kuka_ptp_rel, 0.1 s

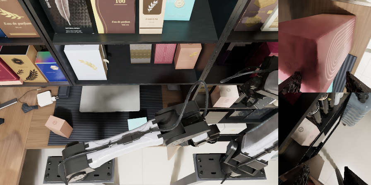R joints -26 98 31 4 11 28, 263 -402 423, 30 -38 -88, -84 -54 -5, 43. L joints -72 176 106 -17 -29 10, 209 -156 162, 47 11 -88, -87 -11 -48, 55. Camera -88 49 1132, 47 -1 -89, -2 -100 0

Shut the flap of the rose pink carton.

R: GRIP(42.6)
L: PTP_REL {A1 -0.02, A2 -2.85, A3 -3.01, A4 0.37, A5 0.00, A6 -0.43}
L: GRIP(62.2)
